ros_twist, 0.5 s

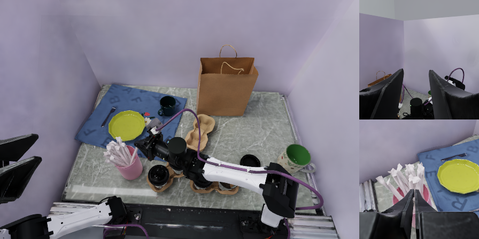R 214 213 270, 42 91 -2, 89 -42 -18, 4. L 4 287 647, 41 -70 58, -86 -50 0, 41. Camera -120 39 935, 56 3 -83, 5 -100 0

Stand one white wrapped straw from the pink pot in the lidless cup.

right_twist: {linear: {x: 0.004, y: -0.027, z: 0.102}, angular: {x: -0.02, y: 0.01, z: -0.01}}
right_gripper: {position: 0.000}
left_twist: {linear: {x: 0.000, y: 0.000, z: 0.000}, angular: {x: 0.00, y: 0.00, z: 0.00}}
left_gripper: {position: 0.040}
